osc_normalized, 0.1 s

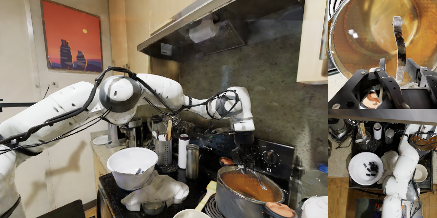R 720 -296 180, -9 -18 -98, 94 -34 -2, 34. Camera 134 -459 502, 64 76 -13, 76 -65 -1

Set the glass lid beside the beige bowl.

[-0.002, 0.002, 0.001, 0.000, 0.000, 0.000, 0.14]
